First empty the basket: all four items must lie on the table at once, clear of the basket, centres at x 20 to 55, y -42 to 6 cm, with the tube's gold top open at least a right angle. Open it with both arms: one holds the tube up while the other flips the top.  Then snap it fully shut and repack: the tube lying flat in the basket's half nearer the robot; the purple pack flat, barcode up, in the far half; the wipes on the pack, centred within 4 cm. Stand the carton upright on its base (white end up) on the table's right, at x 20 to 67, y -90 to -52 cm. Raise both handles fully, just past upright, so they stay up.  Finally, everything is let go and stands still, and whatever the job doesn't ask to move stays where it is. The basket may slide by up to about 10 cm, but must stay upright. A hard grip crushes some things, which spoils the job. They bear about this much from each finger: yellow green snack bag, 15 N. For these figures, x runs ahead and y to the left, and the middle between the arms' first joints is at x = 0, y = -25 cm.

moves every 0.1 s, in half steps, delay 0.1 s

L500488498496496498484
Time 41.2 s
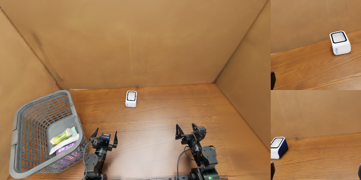C547 R570660330485502599597518515100 L456662322507505600597523492101

L500476498492492496484
L500436492485482487493
L495386488483472481500
L483358487481460477500
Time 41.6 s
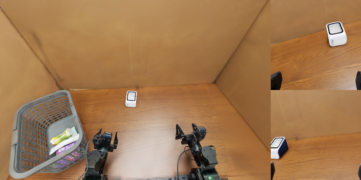C547 R570660330485502599597518515100 L459662321507519598597520489086

L471354489481450473500
L458364490483442471500
L448372492485438469500
L436388495490434467500
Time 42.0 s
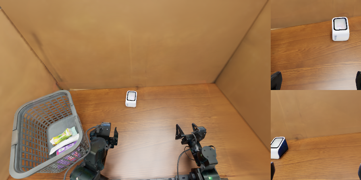C547 R570660330485502599597518515100 L459645318492540591599513503086

L432398499496436466500
L426416500498436466500
L420430500500438468500
L414444502501440472500
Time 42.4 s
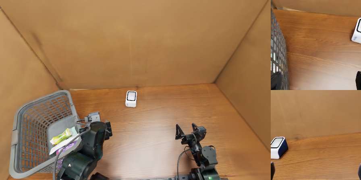C547 R570660330485502599597518515100 L448634318470554579594504534086

L414456502501442474500
L414466502499446476500
L414472504499448476500
L412476506499450478500
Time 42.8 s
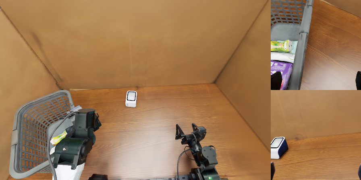C547 R570660330485502599597518515100 L432630318451563560577499564086

L414478506499450480500
L412476506501450482500
L410476508501448482500
L410476506501446484500
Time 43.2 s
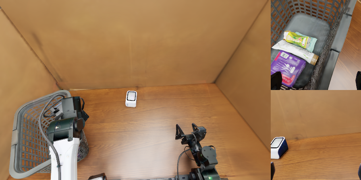C547 R570660330485502599597518515100 L416631319443573538554498584086

L410478508501446484500
L412478508501448486500
L412478508502448490500
L426478506508456496500
